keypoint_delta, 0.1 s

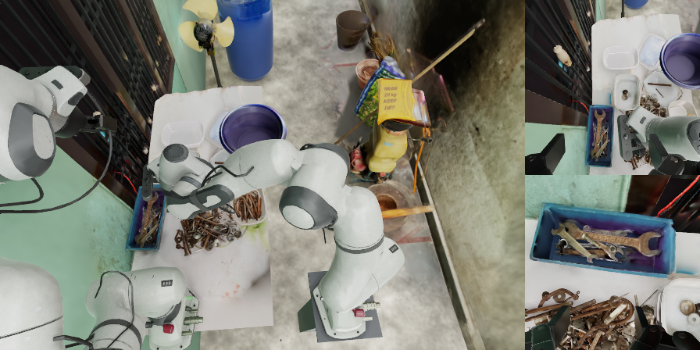R -373 1020 464, -34 94 2, -10 -6 99, 71. L -426 581 455, -3 89 45, 100 1 3, 88. Camera 1197, -2 87 49, 100 2 0

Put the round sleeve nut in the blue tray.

R500503499501499498500500498 L500500500
